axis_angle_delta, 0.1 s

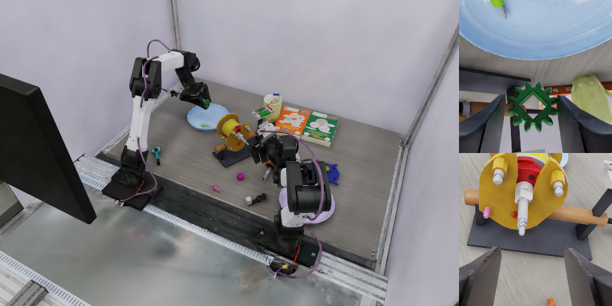R 255 -75 165, 50 86 -8, 85 -47 24, 54. L 451 253 117, 15 -29 -95, 99 13 11, 40. Camera -623 -412 1006, 65 33 -69, 45 -89 0

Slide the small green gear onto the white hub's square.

right position: -0.8 -1.4 -0.6; rotation: 0.37 0.91 -0.17 10.9; gripper: 5.3
left position: -1.3 -3.9 4.0; rotation: -0.11 -0.71 -0.69 9.2; gripper: 0.0
